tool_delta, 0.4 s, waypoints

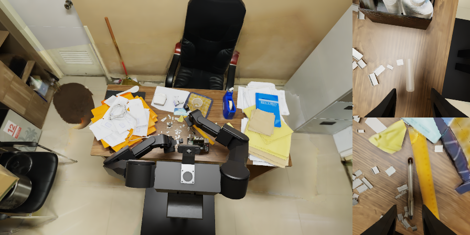R 126 1270 608, -7 99 15, 87 -1 49, 30. L 1 1278 423, 39 92 4, 12 0 -99, 40. Camera 1349, 1 89 46, 100 -2 0

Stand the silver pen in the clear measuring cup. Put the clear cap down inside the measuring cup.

R502500511500500500499 L497497516500494499499
